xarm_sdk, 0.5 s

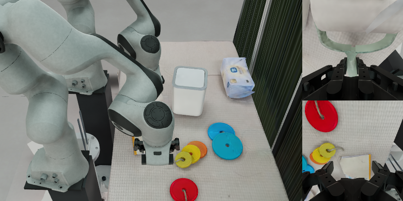R 324 -258 144, -2 38 -93, -100 -4 0, 85. L 259 146 79, -11 38 -92, -90 -42 -7, 19. Camera 338 -904 1002, -3 72 -70, 100 4 -1
right.set_servo_cartesian([323.9, -258.2, 144.4, 180.0, 22.2, -87.6])
right.set_gripper_position(850)
left.set_servo_cartesian([259.4, 146.0, 78.7, -175.6, 22.9, -63.3])
left.set_gripper_position(194)

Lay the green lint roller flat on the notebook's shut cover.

right.set_servo_cartesian([323.9, -258.1, 144.4, 179.9, 22.1, -87.6])
right.set_gripper_position(849)
left.set_servo_cartesian([267.0, 66.8, 77.5, -175.5, 23.0, -63.2])
left.set_gripper_position(4)
